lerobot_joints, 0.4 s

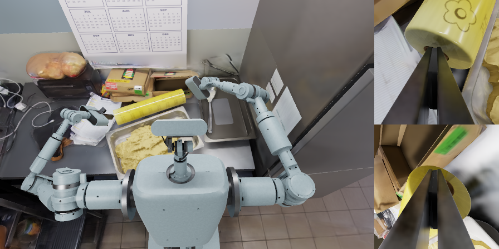R joints 24 103 -55 -38 -13 -23 -130, 761 -33 127, 40 52 -75, -43 -61 -66, 0. L joints 32 45 -58 -95 -65 67 18, 569 435 129, 45 -42 -79, -69 -73 0, 0. Camera -198 -9 1271, 52 -2 -85, -2 -100 1
{"right_j1.pos": 23.9, "right_j2.pos": 102.7, "right_j3.pos": -54.9, "right_j4.pos": -37.6, "right_j5.pos": -13.2, "right_j6.pos": -23.0, "right_j7.pos": -129.6, "right_grip.pos": 0, "left_j1.pos": 32.0, "left_j2.pos": 45.4, "left_j3.pos": -57.9, "left_j4.pos": -95.2, "left_j5.pos": -65.5, "left_j6.pos": 66.9, "left_j7.pos": 17.8, "left_grip.pos": 0}

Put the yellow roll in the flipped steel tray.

{"right_j1.pos": 31.5, "right_j2.pos": 101.0, "right_j3.pos": -57.8, "right_j4.pos": -44.4, "right_j5.pos": -14.6, "right_j6.pos": -22.8, "right_j7.pos": -119.5, "right_grip.pos": 0, "left_j1.pos": 25.4, "left_j2.pos": 47.7, "left_j3.pos": -56.5, "left_j4.pos": -97.6, "left_j5.pos": -66.7, "left_j6.pos": 71.8, "left_j7.pos": 14.6, "left_grip.pos": 0}
